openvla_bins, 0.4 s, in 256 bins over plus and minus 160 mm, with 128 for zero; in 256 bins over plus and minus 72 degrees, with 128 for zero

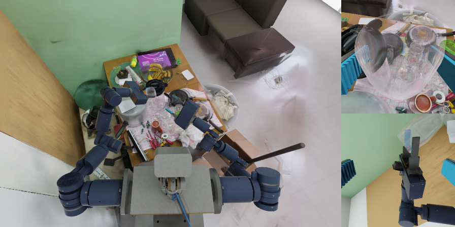R 3 -62 1064, -76 -57 30, -42 80 44, 92. L -127 -134 1147, 67 -8 74, 54 73 -41, 63. Camera 1288, 2 -49 -87

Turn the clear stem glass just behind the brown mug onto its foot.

131 132 130 138 136 124 255 128 135 141 128 128 128 64
